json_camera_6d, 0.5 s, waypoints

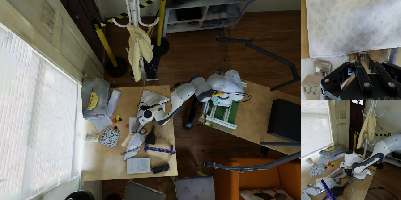R -16 193 1538, 1 24 97, 99 11 -3, 19. Camera 1552, 0 -24 -97
{"arm": {"position": [-0.016, 0.193, 1.538], "rotation": [0.114, -0.966, 0.234, 0.993, 0.108, -0.035], "gripper": 0.019}}

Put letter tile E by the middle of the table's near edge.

{"arm": {"position": [-0.014, 0.190, 1.519], "rotation": [0.120, -0.964, 0.238, 0.993, 0.116, -0.031], "gripper": 0.000}}
